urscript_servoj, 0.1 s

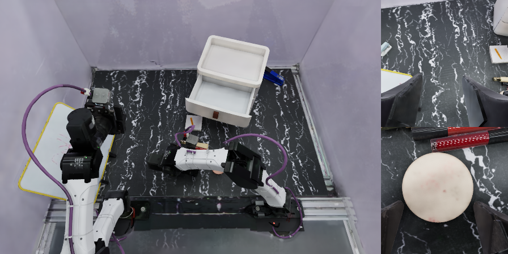R joints 74 127 97 -66 38 98, 188 58 25, 58 -26 -77, -39 -92 2, 91. L joints 1 42 63 -39 9 3, 251 286 322, 94 -14 -31, -14 -99 -1, 54. Camera -178 32 975, 50 0 -87, -1 -100 -1
servoj([1.2922, 2.2210, 1.6951, -1.1604, 0.6665, 1.7160]) # right
rq_move(1) # right
servoj([0.0247, 0.7404, 1.0967, -0.6820, 0.1561, 0.0505]) # left
rq_move(105) # left

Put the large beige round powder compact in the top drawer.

servoj([1.2571, 2.2104, 1.6713, -1.1155, 0.6790, 1.6657]) # right
rq_move(103) # left
